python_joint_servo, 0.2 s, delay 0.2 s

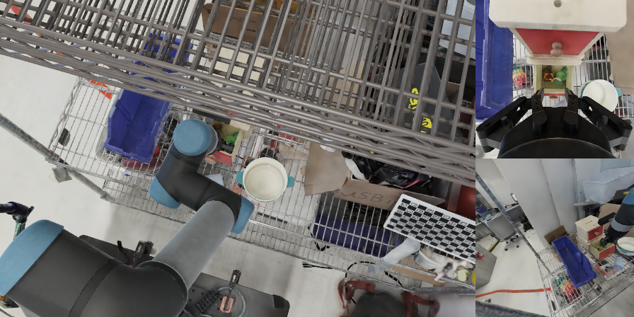R joints -190 -67 120 -158 -88 -9, 584 40 145, 28 -1 -96, -2 -100 1, 47. Camera 241 -146 1362, 25 9 -96, 32 -95 0
arm.servo_j([-3.321, -1.178, 2.089, -2.761, -1.530, -0.159])
arm.gripper.move(0.047)

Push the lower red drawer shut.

arm.servo_j([-3.360, -1.109, 2.335, -3.274, -1.475, -0.180])
arm.gripper.move(0.062)
